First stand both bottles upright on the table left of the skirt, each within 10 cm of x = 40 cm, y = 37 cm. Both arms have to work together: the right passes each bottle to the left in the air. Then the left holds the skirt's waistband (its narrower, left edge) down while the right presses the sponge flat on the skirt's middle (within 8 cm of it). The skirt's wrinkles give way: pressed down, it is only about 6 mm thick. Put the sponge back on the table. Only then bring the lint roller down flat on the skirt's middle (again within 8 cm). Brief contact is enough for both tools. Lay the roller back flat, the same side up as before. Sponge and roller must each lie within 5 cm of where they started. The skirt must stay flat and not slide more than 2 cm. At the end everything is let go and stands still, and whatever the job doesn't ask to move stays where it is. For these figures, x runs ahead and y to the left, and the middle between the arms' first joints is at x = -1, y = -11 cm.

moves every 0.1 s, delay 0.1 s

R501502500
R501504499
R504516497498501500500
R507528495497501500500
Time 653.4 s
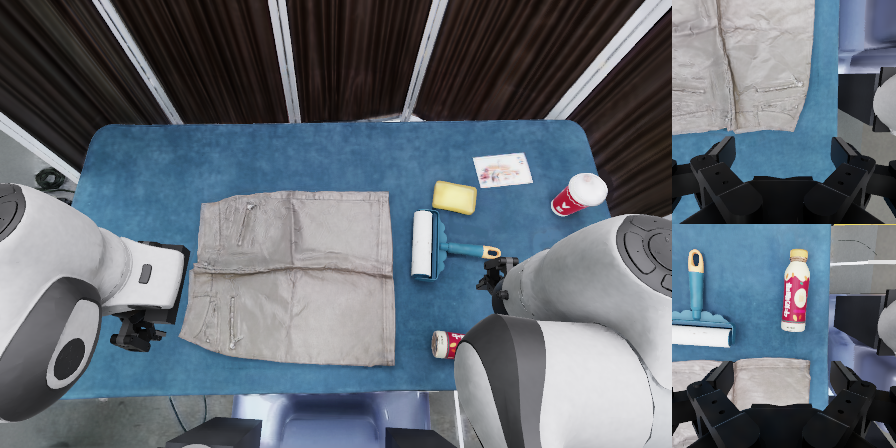C570 R561647264500600497496497400085e554557149 L436646270500600495495495400085e429557156

R512549492495502501500
R517565490494503501500
R521576489492503501500
R522580488492503500500
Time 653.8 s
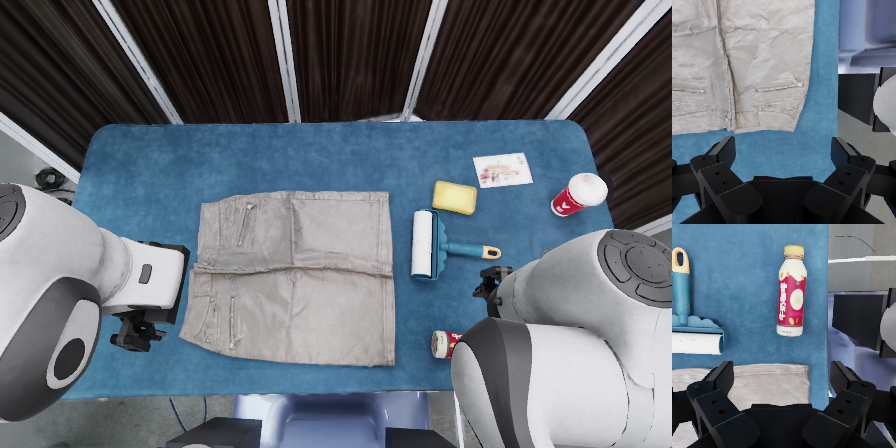C570 R562657262499600494494494400085e555556153 L436646270500600495495495400085e429557156

R521580489492502500500
R520580490492501500500
R518571491493501500500
R516563493493500499500
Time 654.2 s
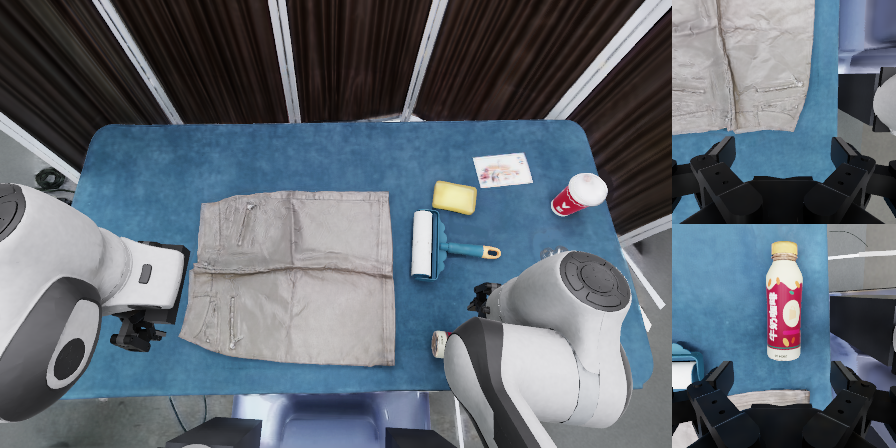C570 R567679259497599488490488401085e556552167 L436646270500600495495495400085e429557156

R512545495495499499500
R509530497497499499500
R507516498
R507507499
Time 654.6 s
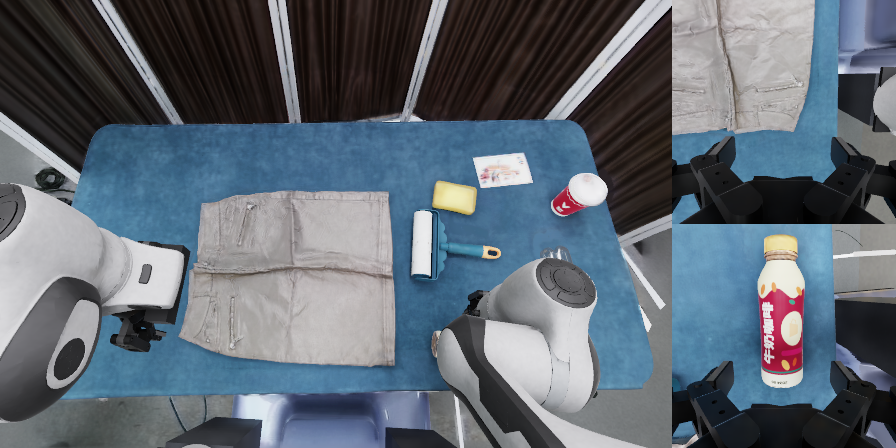C570 R569692258497599484489484402085e557550181 L436646270500600495495495400085e429557156

R507503500
R507503500
R507503500
R506503499
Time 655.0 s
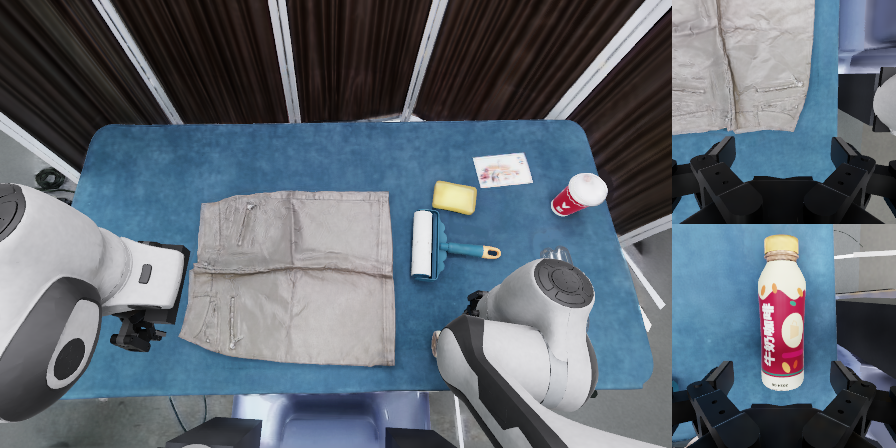C570 R569693258498599484489484402085e558550183 L436646270500600495495495400085e429557156

R504503499
R502503499
R500503500
R499503500
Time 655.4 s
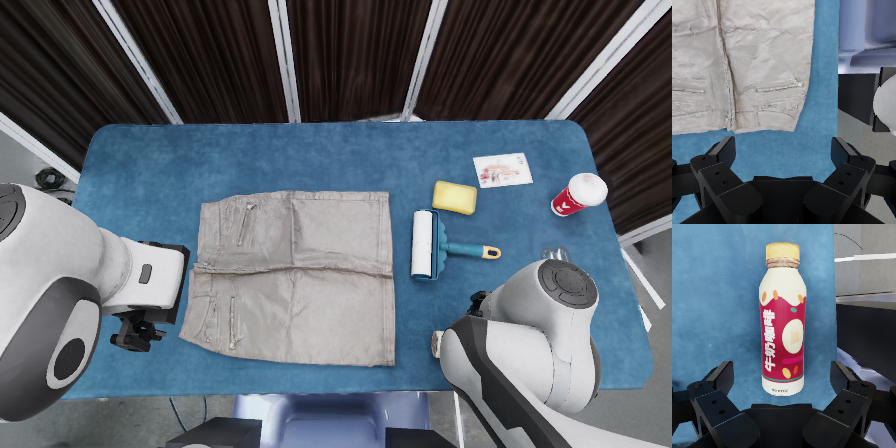C570 R571693258498599484490484402085e558550183 L436646270500600495495495400085e429557156

R499502500
hold
hold
hold
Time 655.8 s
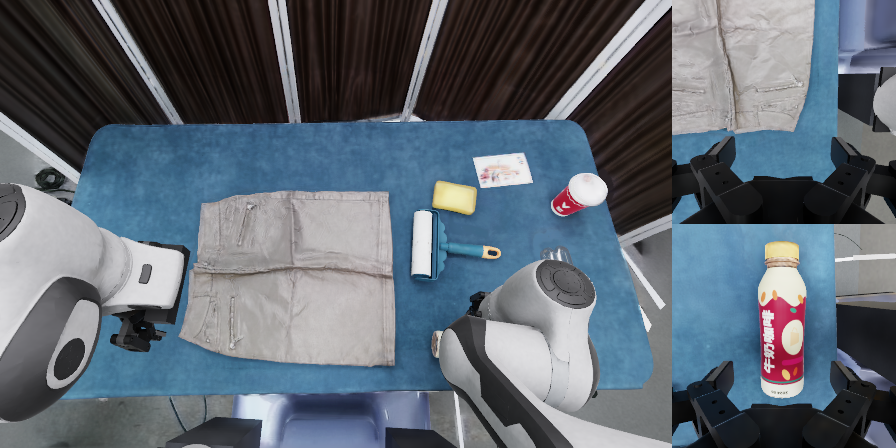C570 R571694257498599484490483402085e558550184 L436646270500600495495495400085e429557156

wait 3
R499503500
R499507499
R499522496
R499536493
R498547489
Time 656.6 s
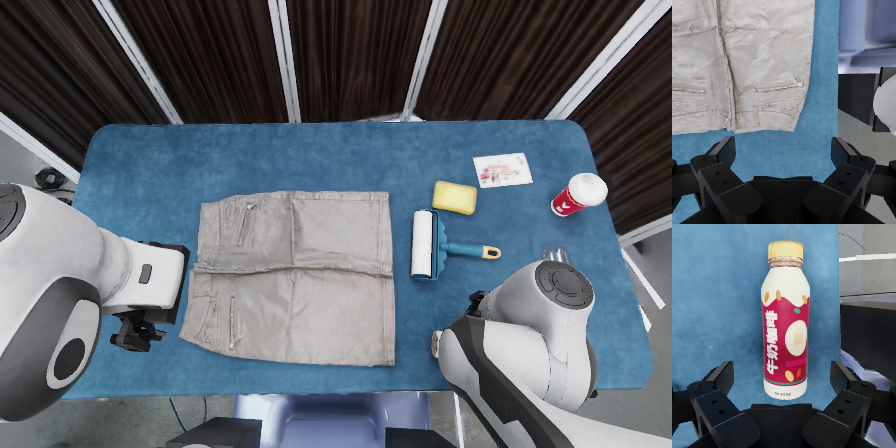C570 R571696258499599485490485402085e558550187 L436646270500600495495495400085e429557156

R498553486
R499543488
R499532491
R500517495
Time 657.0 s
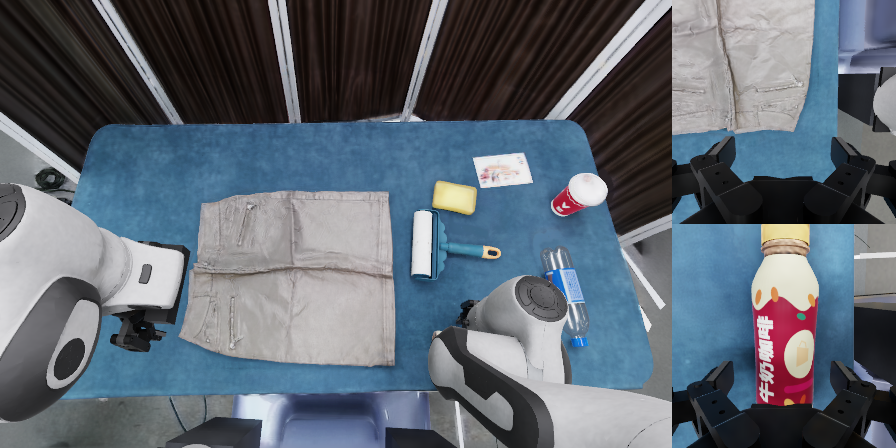C570 R570709255499599484490484402085e560552200 L436646270500600495495495400085e429557156

R500506498
hold
R501498502
R501498501
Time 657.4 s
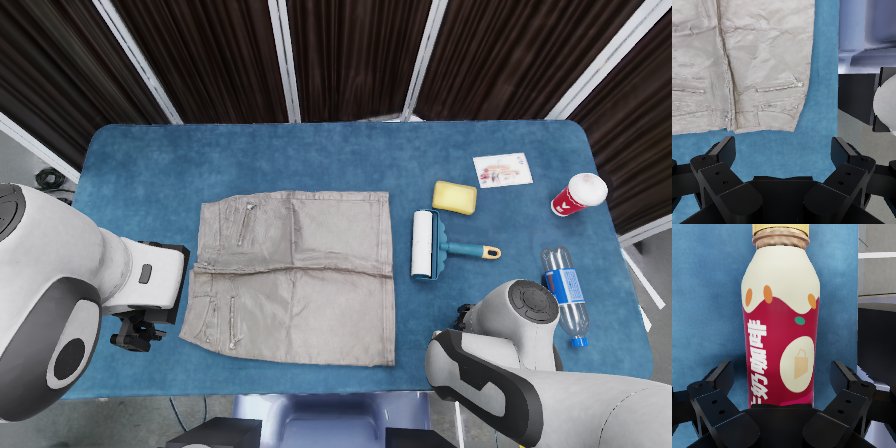C570 R570712254499599483490483402085e561553205 L436646270500600495495495400085e429557156

R500498501
R500498500500500500460
R500498500500500500460
R500498500500500501460
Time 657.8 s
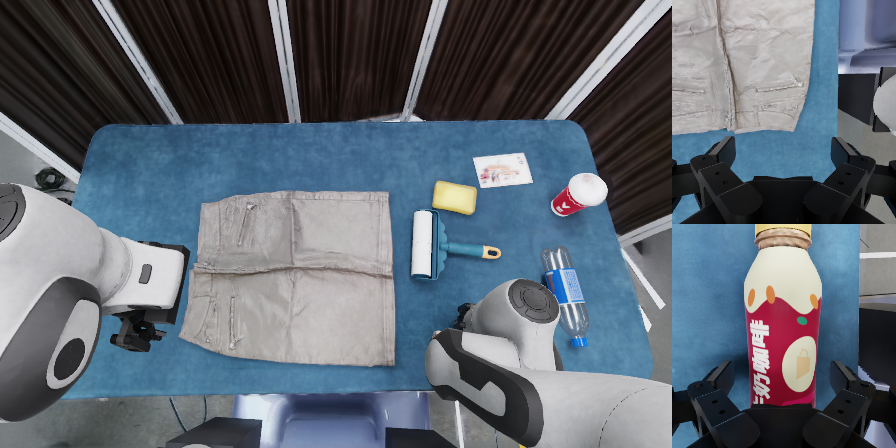C570 R570712255499599483490483402077e561553205 L436646270500600495495495400085e429557156

R500498499500500501460
R500499499500501500460
R499499499500501500460
R499499499500501500460
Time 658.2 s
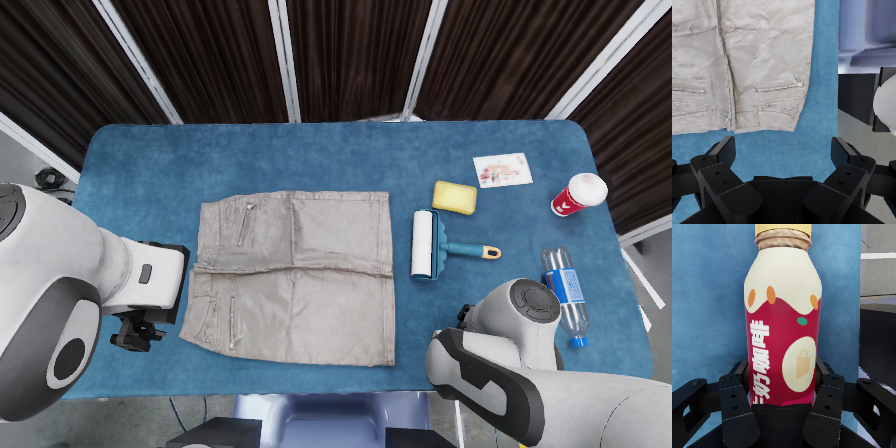C570 R571712255499599483491483402051e561553205 L436646270500600495495495400085e429557156

R499499499500501500460
R499499499
R499499499
R499499499
R499499499
R498499499
R498499499
R498498499 L501500501
R498497499 L502500501499499499500
R498484499 L507502505498496495500
R498471499 L512504509496492491500
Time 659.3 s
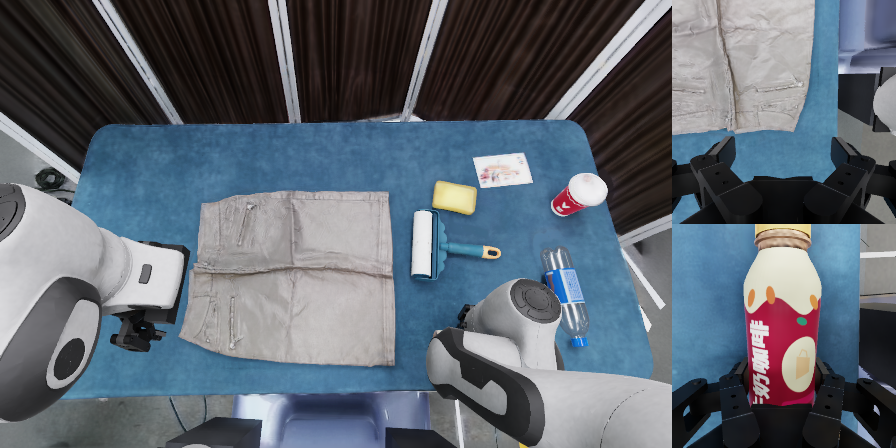C570 R571712255498599483490483402051e560553204 L436646270500600495495495400085e429557156

R499455500 L518506515493487486500
R499444501 L522509521490484482500
R497446503502498501490 L524511525488483480500
R495452504502497502490 L526512527486482480500
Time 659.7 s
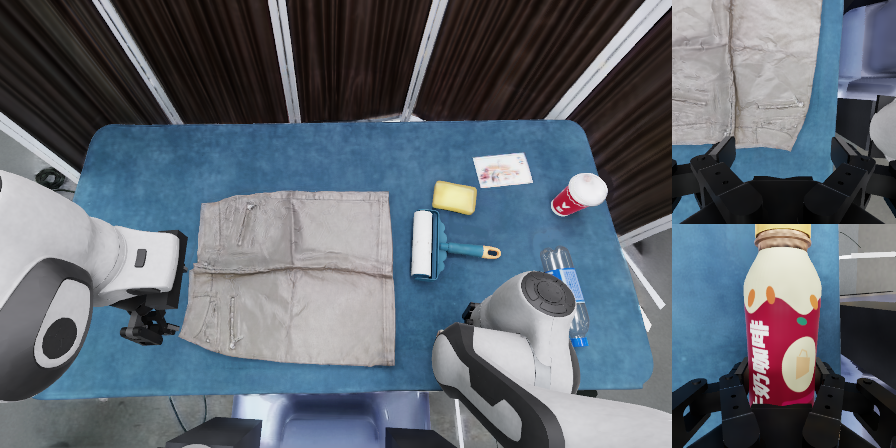C570 R570702254498598482490481402051e559550192 L441647273514599492505491400085e428555161

R488466507503492507490 L527513528485482481500
R483477510503487511490 L528512527484483481500
R478485513503483515490 L527510525484485482500
R476488516503480517490 L525508523484486483500
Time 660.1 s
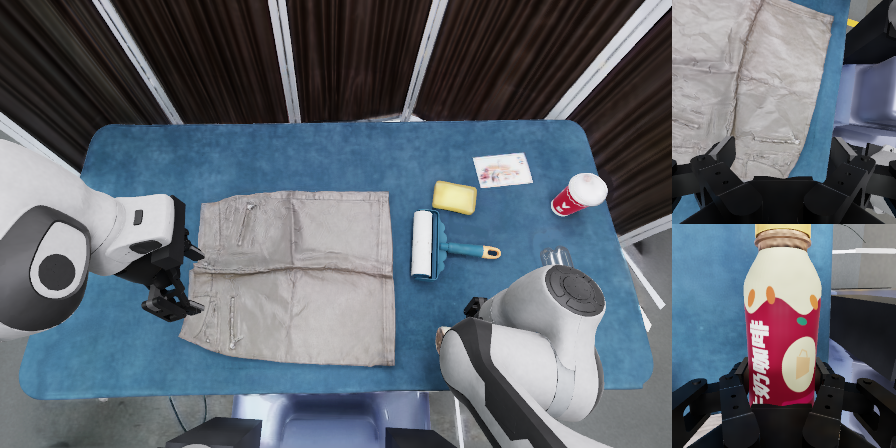C570 R566691256491598484498484401051e558550178 L448650280535592486519478404085e428551175

R474489519505479517490 L523507521484487485500
R474488521506479517490 L522506520484488485500
R474489521507479517490 L522506519484489486500
R474489521507479517490 L522506519484489486500
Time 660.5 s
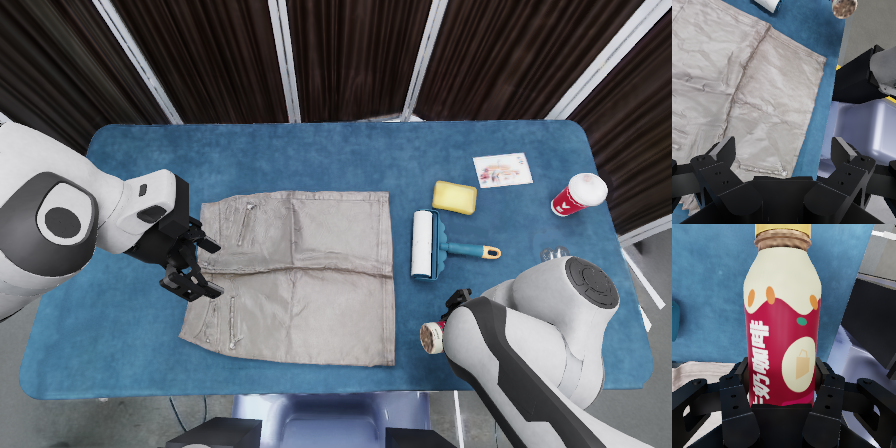C570 R557687260476596487520491402051e560550178 L454652285551583479526462411085e428550188

R475490521508479517490 L521506520484489486500
R476491522508480517490 L521506520484490487500
R477493522509480516490 L520506520484490487500
R478495523510480515490 L521506521483491487500
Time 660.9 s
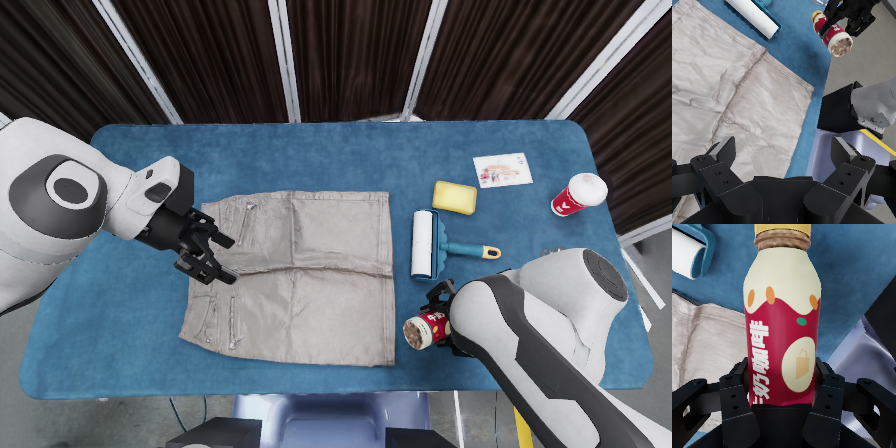C570 R547682264459591489539507408051e563550178 L460654289564572475529446421085e428550200

R478497523511481515490 L521506521483491487500
R479499523511481515490 L520507521483492487500
R479499524512482514490 L520507521483492487500
R480500525512482514490 L519507521482492487500
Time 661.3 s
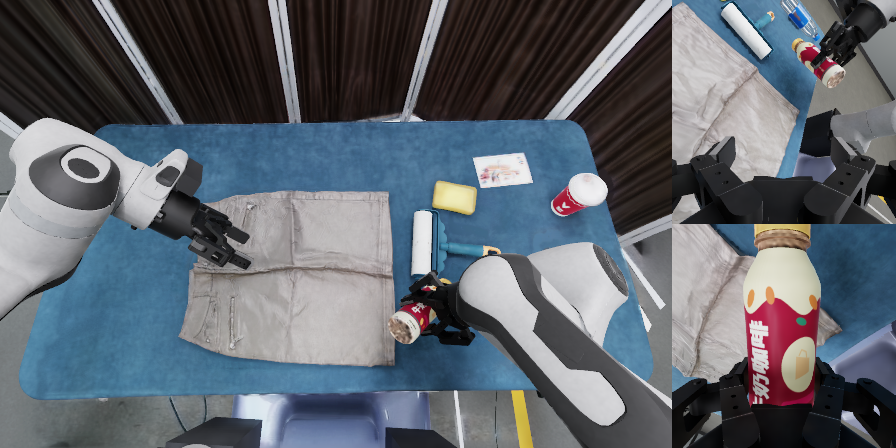C570 R538677268444583492552527419051e564550181 L466655294575559471528432433085e429553211

R480500525513483513490 L518507521482493487500
R480501525514483513490 L517506522482493487500
R480501525515484513490 L517506522482493487500
R479501525516485513490 L516506522482494487500
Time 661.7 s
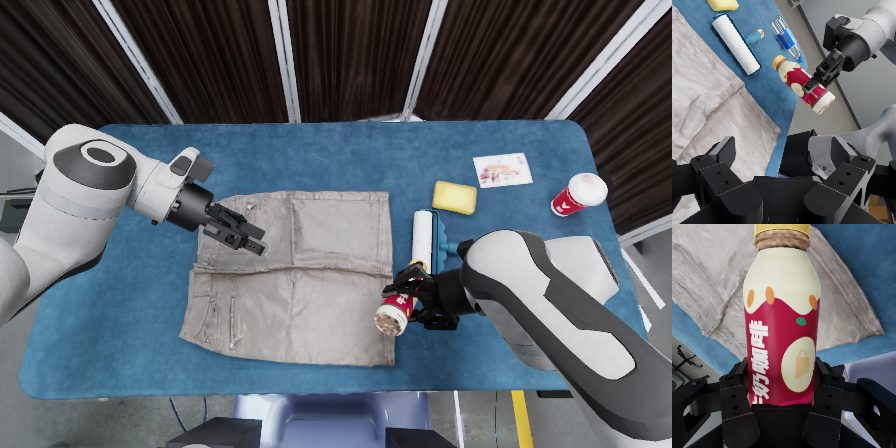C570 R528673273431573494557549434051e564550186 L472657298584544468523419447085e430557223

R480502525517485513490 L516506522481495487500
R480503525517486512490 L516506522481495487500
R480503525518487512490 L516506522482496487500
R479504525519488512490 L516506521483496488500
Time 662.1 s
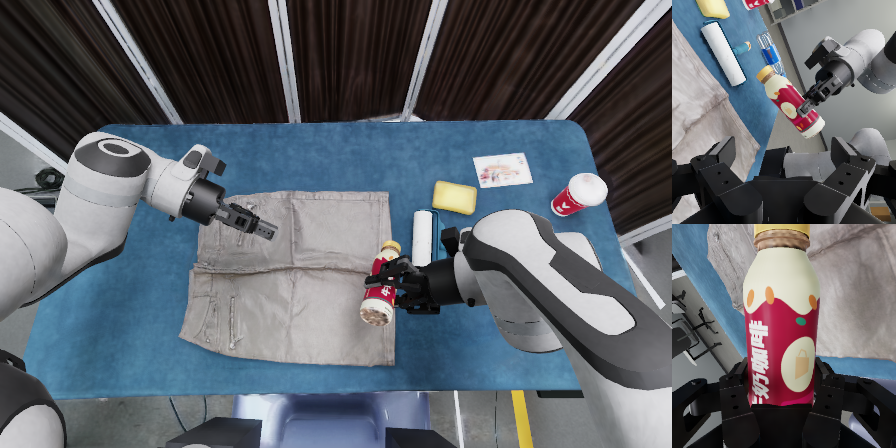C570 R520669278420560497555569453051e562550192 L477658303590528467515408463085e431563234

R479504525519489512490 L515505520484497489500
R479505524520489512490 L513504518485498490500
R479505525520490511490 L511502516487498491500
R478506525521491511490 L509501515489498492500
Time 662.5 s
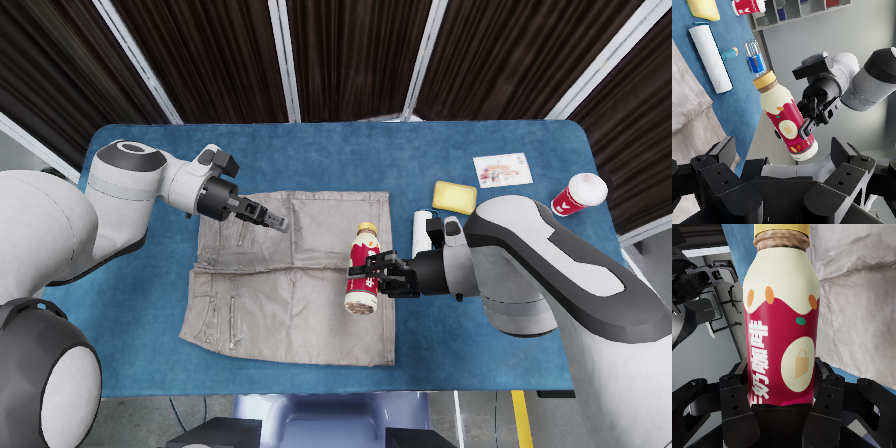C570 R511664283412547500545586475051e560551198 L482660307593515466507403477085e431569242

R478506525521492511490 L506500513491499493500
R477507524522492511490 L504500511493499494500
R479509522519494509490 L503499509495499495500
R481511521517495507490 L501498507496499496500
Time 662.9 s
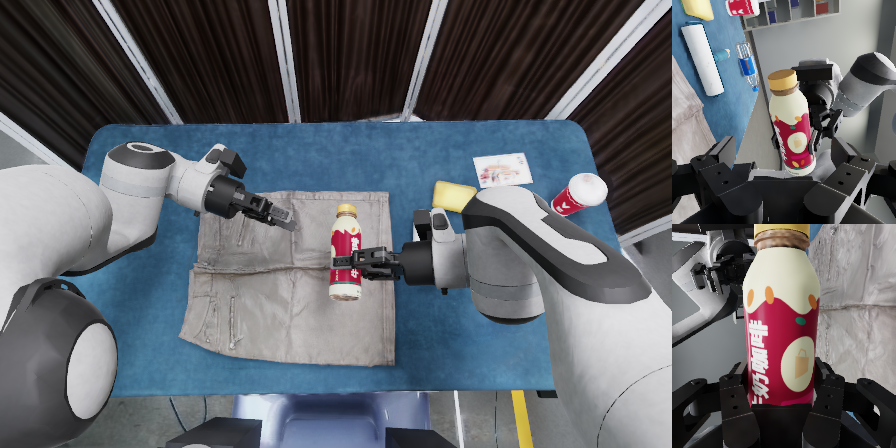C570 R503660288405532503532595499051e557553204 L484661309594508466503401484085e431572246

R487514517512496504490 L501498506497499497500
R493515513507497501490 L500497505497499497500
R498516510504498499490 L500497505497499497500
R501516508 L500499504498499498500
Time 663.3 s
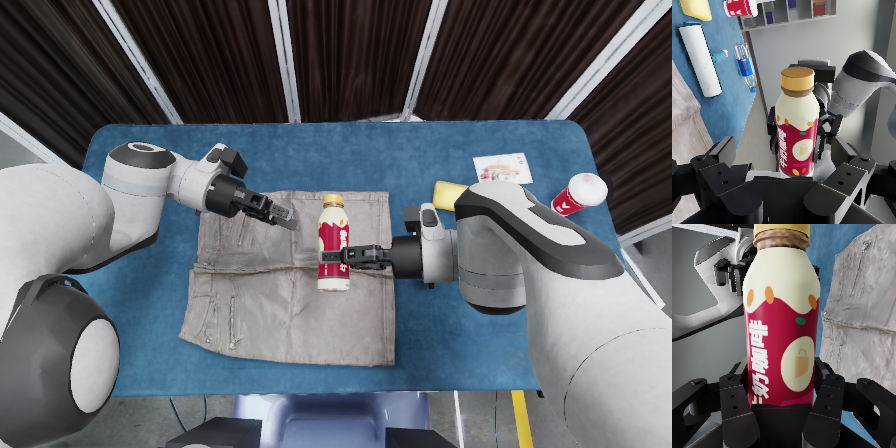C570 R498659291403525503525596512051e555554209 L484660310594506466501401485085e431573247

R501516507 L500501503
R501516506 L501501502
R501516506
R501516506
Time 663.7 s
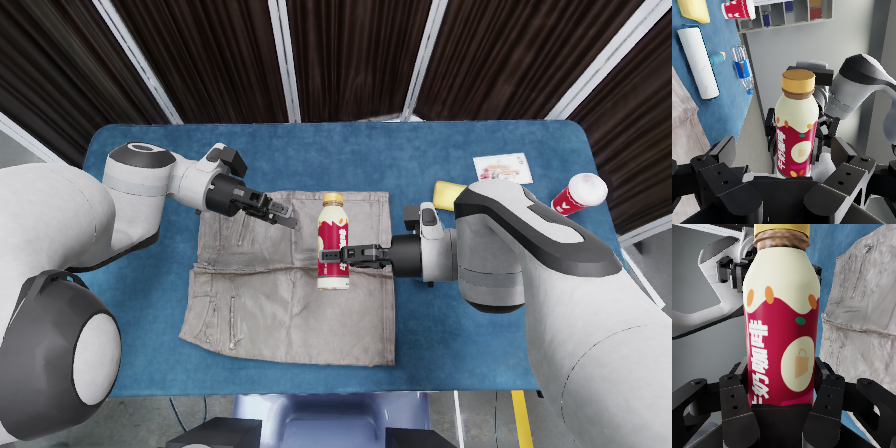C570 R498659292403525503525596514051e554554210 L484660311594504467500401487085e431574248

R501513505
R501509503
R501503502
R501498500
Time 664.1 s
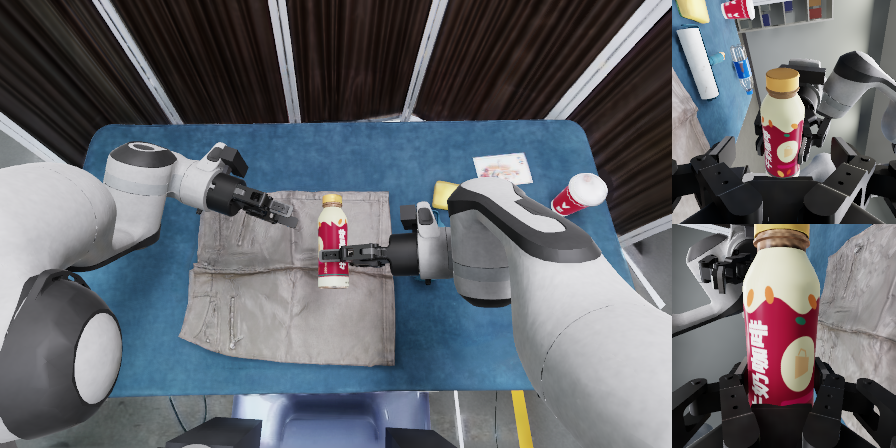C570 R498664293404527502527595514051e553556214 L484660311594504467500401487085e431574248

R501495499
R502495499
R502495498
R502496498
R502496498
R501496498
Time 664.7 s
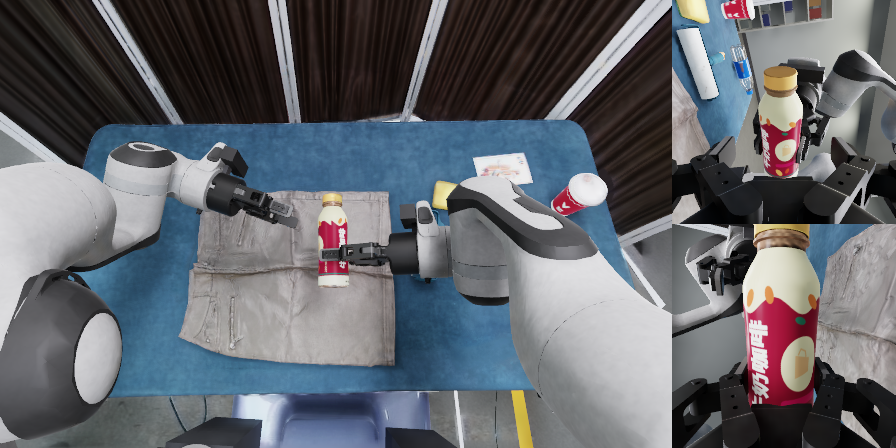C570 R498664294404527502527595514051e553556214 L484660311594504467500401487085e431574248

R500496498
R500497497
R500497497
R500498497
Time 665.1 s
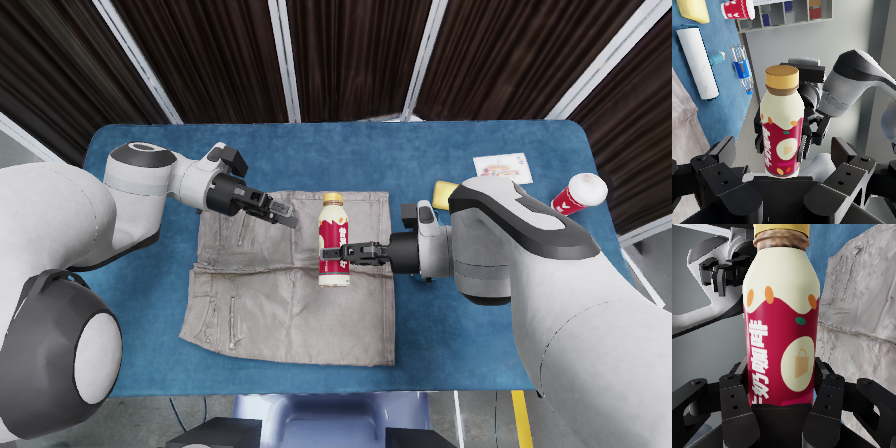C570 R498663294404526503526595514051e553556214 L484660311594504467500401487085e431574248

R500499497
R500500497
R501501497
R501501498
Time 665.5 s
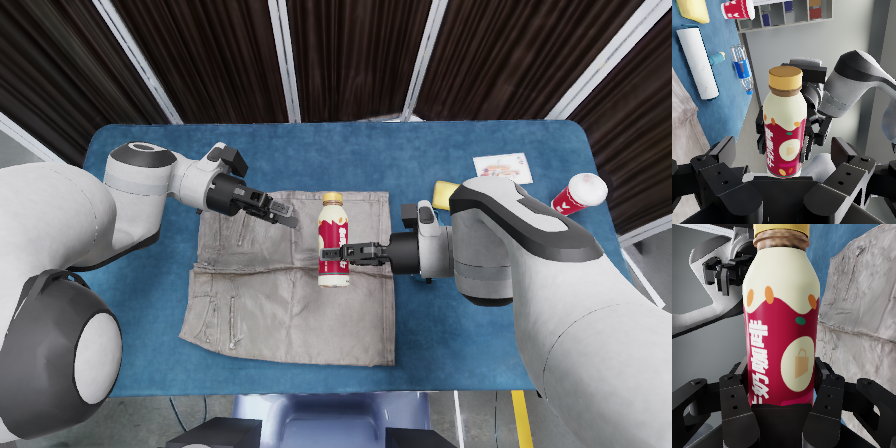C570 R498663293403526503526596514051e553556213 L484660311594504467500401487085e431574248

hold
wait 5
L503501497
L506501496
L520501491
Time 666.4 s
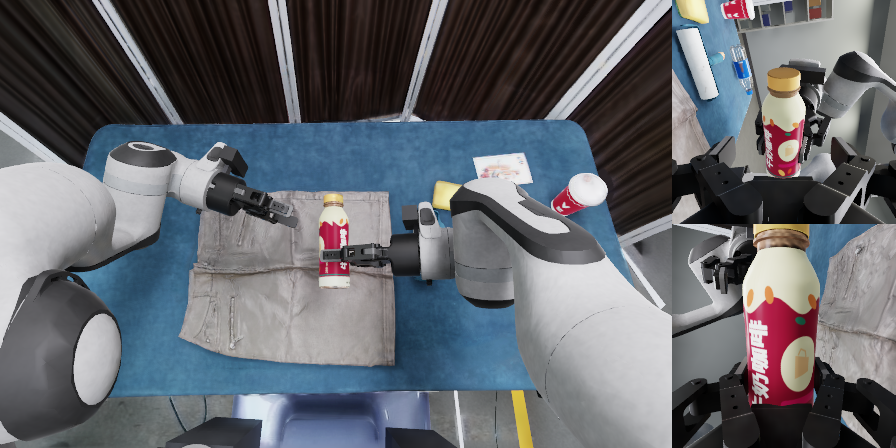C570 R498663293403526503526596514051e553555213 L484660311594504467500401487085e431574248

L534501487
L546502483
L553502481500500500500
L546502482
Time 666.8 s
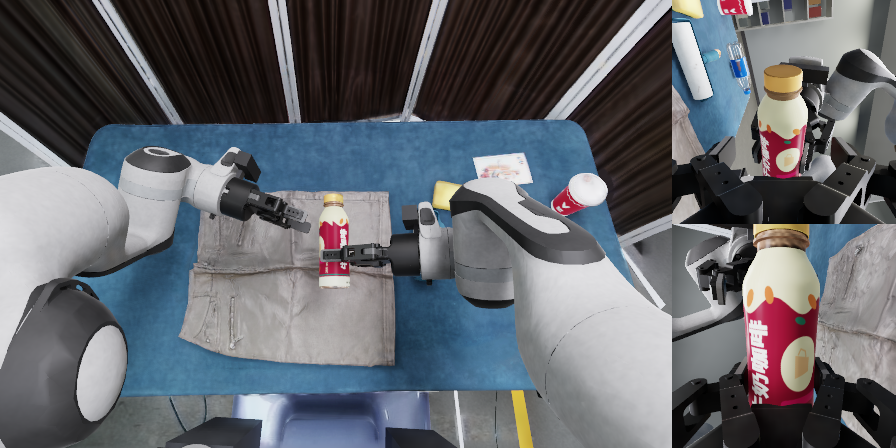C570 R498663293404526503526595514051e553555213 L493660307594504466499401487085e433573247

L537501486
L521501492
L510501497
L503501500
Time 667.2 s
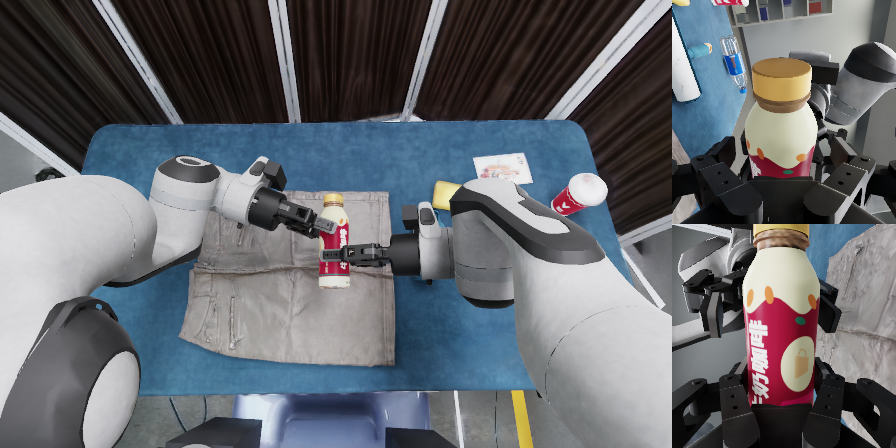C570 R498663293404526503526595514051e553555213 L504660303594503465499401488085e437571245

L501501502
L501501502
L501500502
L501500501501499500460
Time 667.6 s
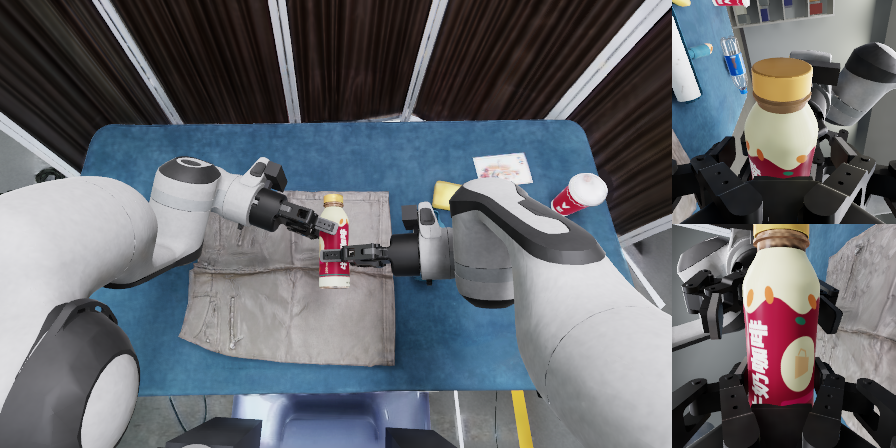C570 R498663293404526503526595514051e553555213 L504661303594504465499401488085e437571244

L501500501501500500460
L501500500501500500460
L501500500500500500460
L501499499500500499460
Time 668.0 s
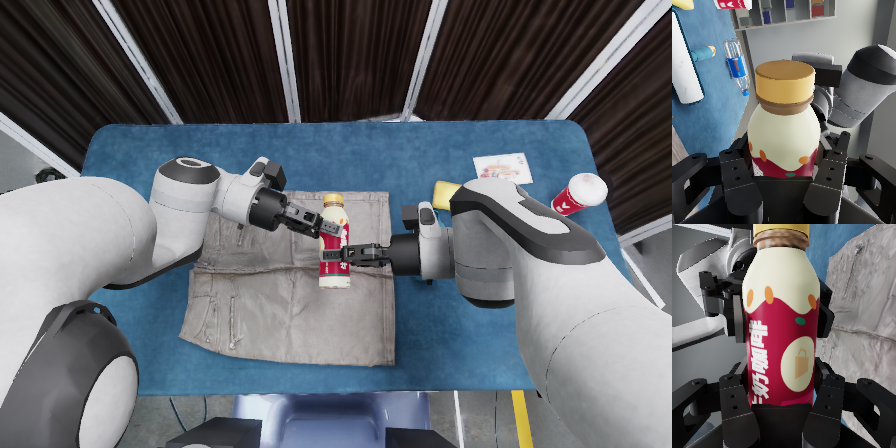C570 R499663293404526503527595514051e553555213 L504661303594505466500401487053e437570244

L501499499500501499460
L501499499500501499460
L501499499500501499460
L501499499
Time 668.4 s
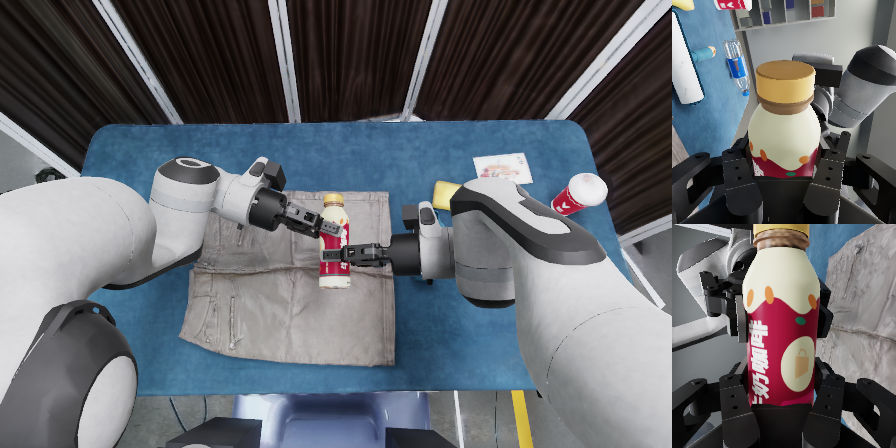C570 R499663293404527503527595514051e553555213 L504661303594504467500401487051e437570244

L501499499
L501499499
L501499499
L501499499
L501499499
L501499499
L501499499
R499501501500500500534 L501499499
R499501501500500500534 L501499499
R499501501500500500534
R499501501500500500527
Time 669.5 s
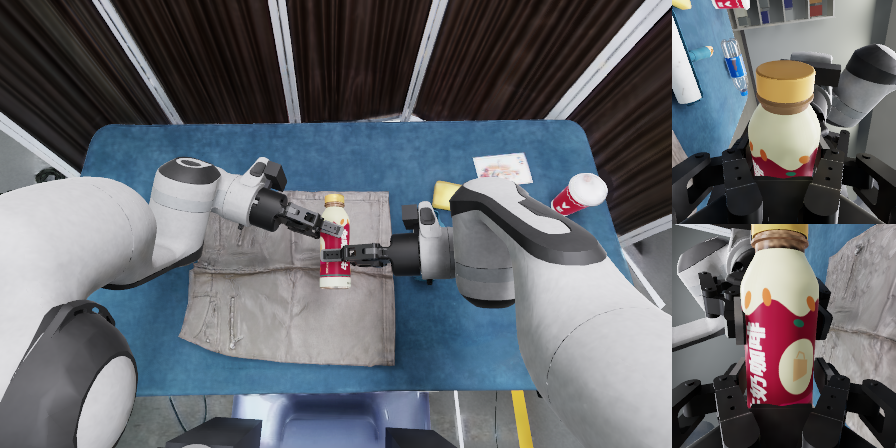C570 R498663293404527503527595514064e553555213 L505660303594503466499401488051e437570244

R500501501500500500514 L497503504
L494504505
L495504505
L496504504
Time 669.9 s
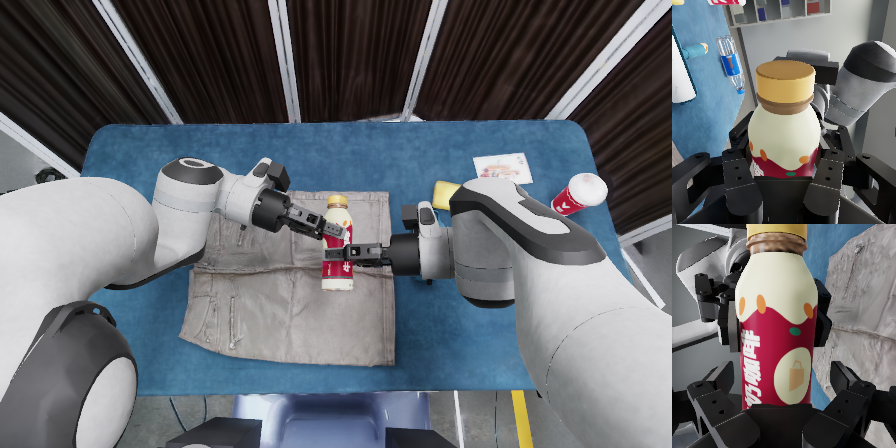C570 R498663293404527503527595514085e553555213 L505660302594502465498401488051e437570244

L498504503
L500503502
L501503501
L501503501
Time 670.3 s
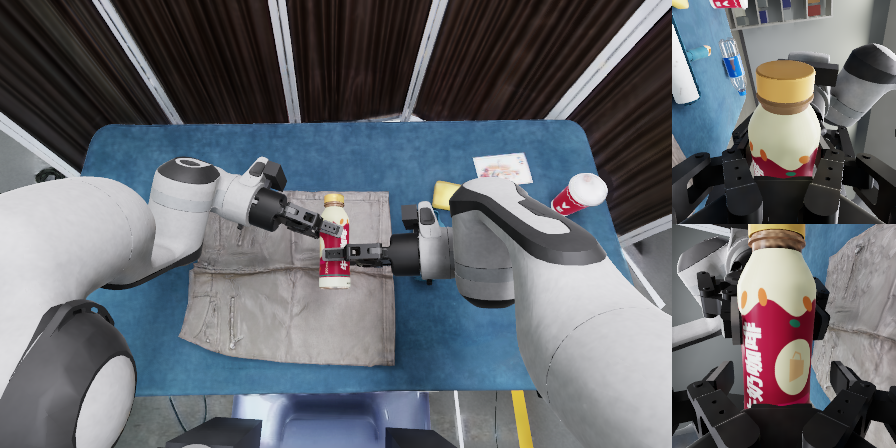C570 R498663293404527503527595514085e553555213 L504660303594503466499401488051e437571244

L501503500
L501502500
L501502500
R507500500 L501501499
R514498500 L501501499
R531493499 L499501499
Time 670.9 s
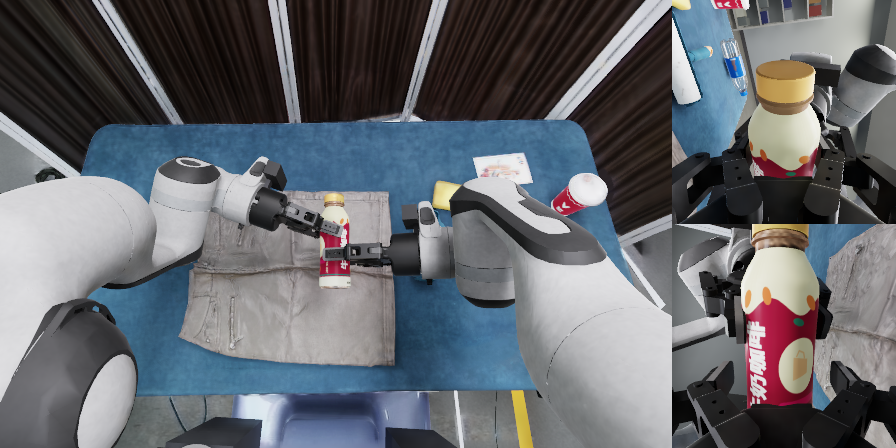C570 R499663293404527503527595514085e554555213 L504660303594503466499401487051e437571244

R546488497 L497501500501500500490
R557487496499500499500 L483503500506499500490
R562487496499500497500 L471505501510498499490
R564493494499500491500 L449507501516498498490
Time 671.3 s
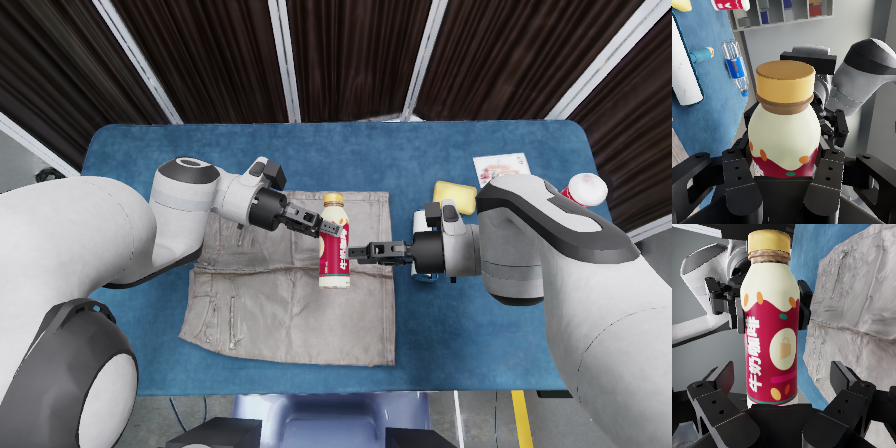C570 R511663294404530503530595514085e556555212 L503661304594504466499401485051e436571244

R564497492499500486500 L433508500521497498490
R567501491499500482500 L422508499524497497490
R570504492499501479500 L419506497525497496490
R573506492499501477500 L420504495525497495490
